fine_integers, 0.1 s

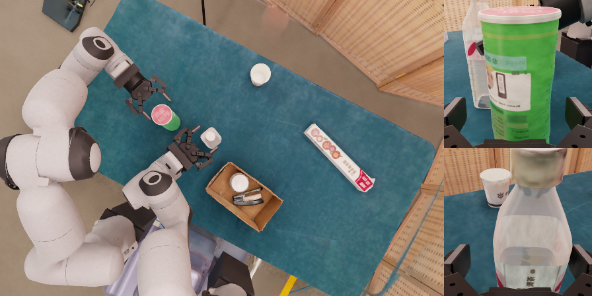R 484 135 139, 86 -29 -42, -32 -95 0, 85. L 486 329 130, -27 -94 -23, -96 28 -3, 85. Camera 445 51 1196, 3 2 -100, 51 -86 0
48401,13508,13932,24779,-4021,15843,8454,48639,32875,13022,11255,-15319,9260,8499

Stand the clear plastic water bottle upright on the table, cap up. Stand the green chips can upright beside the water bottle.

45516,14154,16174,24681,-4102,15809,8467,49526,36190,14113,11122,-15096,8991,8491
